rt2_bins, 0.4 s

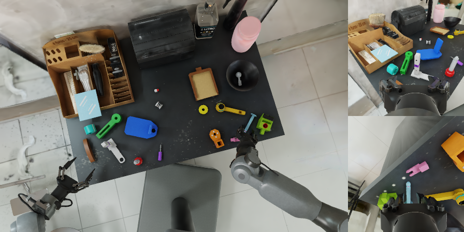R 552 -211 25, 58 -22 -78, 35 94 0, 37. L 297 457 127, 75 -30 -59, -38 -93 -2, 89. Camera 421 114 1150, 12 1 -99, 14 -99 1

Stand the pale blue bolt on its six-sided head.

0 133 126 122 127 128 128 167 128 128 128 128 128 128 0
